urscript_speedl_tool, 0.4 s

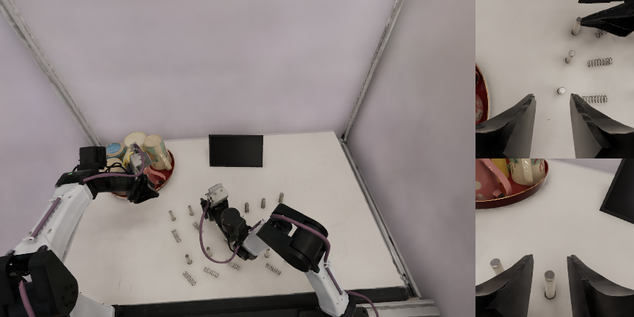R -133 765 490, -55 -2 84, 84 -1 55, 36. L -291 665 462, 72 55 42, 52 -2 -85, 37. Camera 859, -2 75 66, 100 3 0

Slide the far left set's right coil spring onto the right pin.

speedl(in_tool([0.006, -0.003, -0.023, 0.20, -0.25, -0.06]), a=5) # right
rq_move(150) # right
speedl(in_tool([0.000, 0.000, 0.000, 0.00, 0.00, 0.00]), a=5) # left
rq_move(147) # left
